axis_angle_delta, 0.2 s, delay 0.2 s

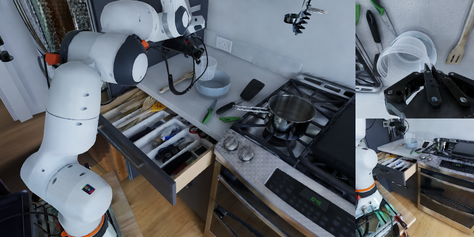R 663 412 173, 41 -2 -91, -22 97 -12, 5. Camera 77 -434 720, 37 65 -66, 87 -49 -1

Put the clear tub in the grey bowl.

position: 4.5 1.2 -1.4; rotation: 0.23 0.85 0.47 2.2; gripper: 0.0
